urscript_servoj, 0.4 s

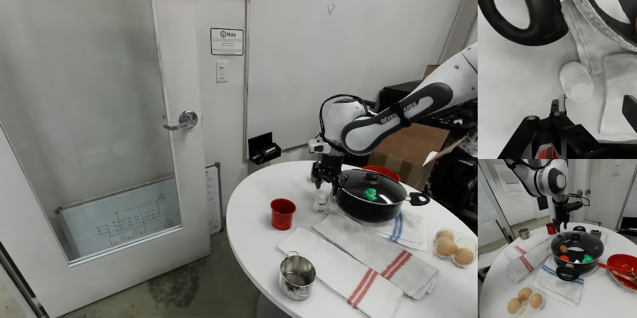R joints -13 73 21 -68 -28 136 -77, 722 21 101, -2 0 -100, -100 0 2, 57. Camera 329 717 612, 72 -52 -46, -58 -81 1
servoj([-0.2335, 1.2784, 0.3642, -1.1810, -0.4843, 2.3674, -1.3517])
rq_move(81)

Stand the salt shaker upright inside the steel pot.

servoj([-0.1909, 1.4120, 0.3472, -1.0177, -0.4870, 2.3694, -1.3613])
rq_move(80)
